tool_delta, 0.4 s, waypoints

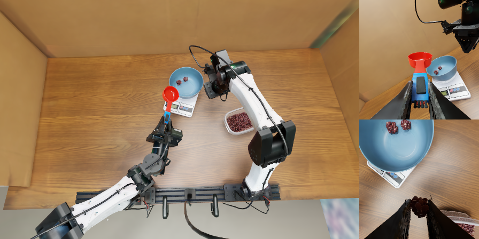R 123 740 391, -17 96 21, 92 8 39, 19. L -63 657 234, 16 0 99, 85 51 -13, 20. Camera 908, -2 94 34, 100 2 0

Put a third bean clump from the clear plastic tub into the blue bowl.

R620426561513523497489 L500500500500500500488
